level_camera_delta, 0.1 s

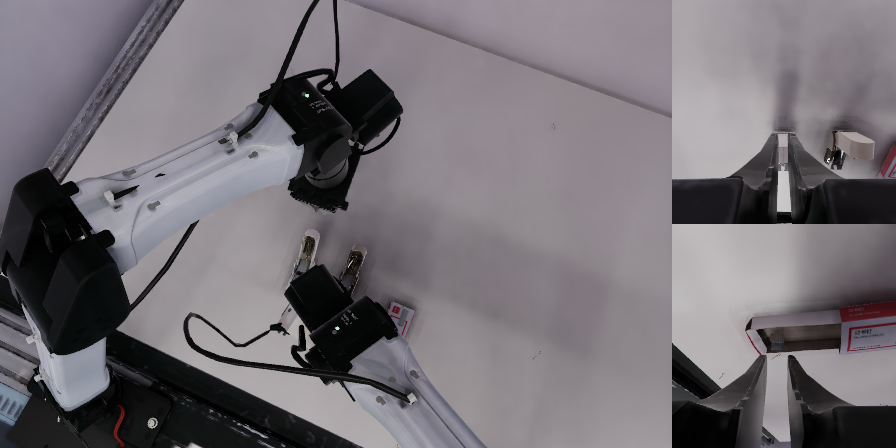R 58 720 15, 4 100 -3, 54 0 84, 14. L -15 664 251, 6 97 22, 94 2 -35, 3. Camera 759, 1 95 31, 100 -1 0

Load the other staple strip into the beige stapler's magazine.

R500500500500500500497 L500500500500500500499
